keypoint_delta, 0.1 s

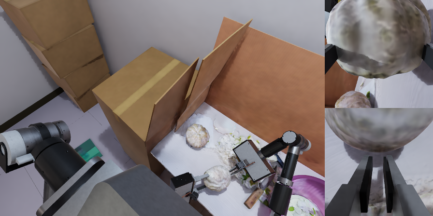R 320 815 193, -51 83 -22, -33 5 94, 9. L 187 799 150, 92 20 34, -3 90 -43, 71. Camera 882, 0 83 56, 100 0 0

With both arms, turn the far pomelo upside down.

R492500504501498492497498500 L500497502495500514506499486
